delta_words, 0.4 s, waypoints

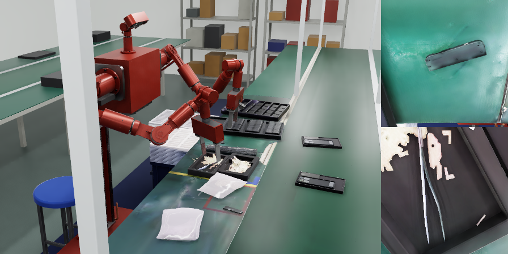R 91 766 1740, 14 98 10, 59 -1 -81, 93. L 215 732 2077, -7 100 3, -35 0 -94, 94. Camera 841, 0 34 94, 100 0 0

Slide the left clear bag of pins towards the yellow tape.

R right 91 down 4 near 107 tipaway 2 cw 37 tipright 8 open 1 L left 1 down 1 tipaway 0
